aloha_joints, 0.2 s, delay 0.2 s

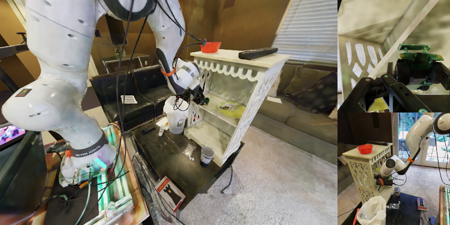R joints -13 30 17 -114 -93 156 140, 686 34 439, 56 -28 -78, 73 61 31, 60. Camera 138 -421 829, 40 70 -59, 86 -51 -2
[-0.228, 0.527, 0.305, -1.994, -1.615, 2.716, 2.442, 0.72]

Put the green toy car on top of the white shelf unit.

[-0.232, 0.486, 0.311, -2.036, -1.565, 2.708, 2.414, 0.25]
